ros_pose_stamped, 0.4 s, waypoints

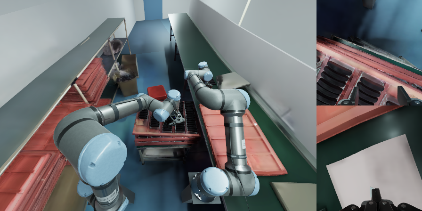R 800 -529 61, -11 -33 -94, 27 90 -35, 1. L 377 -132 128, 0 0 -100, -39 92 0, 59. Camera -110 -53 902, 66 2 -75, -1 -100 -3
right_pose: {position: {x: 0.7999, y: -0.5289, z: 0.0612}, orientation: {x: -0.142, y: -0.974, z: 0.173, w: 0.029}}
right_gripper: {position: 0.0014}
left_pose: {position: {x: 0.3772, y: -0.1316, z: 0.1275}, orientation: {x: 0.199, y: -0.980, z: 0.000, w: 0.002}}
left_gripper: {position: 0.0591}

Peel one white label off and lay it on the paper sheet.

right_pose: {position: {x: 0.8173, y: -0.5267, z: 0.0217}, orientation: {x: -0.136, y: -0.975, z: 0.171, w: 0.026}}
right_gripper: {position: 0.0205}
left_pose: {position: {x: 0.3772, y: -0.1315, z: 0.1276}, orientation: {x: 0.199, y: -0.980, z: 0.000, w: 0.002}}
left_gripper: {position: 0.0597}
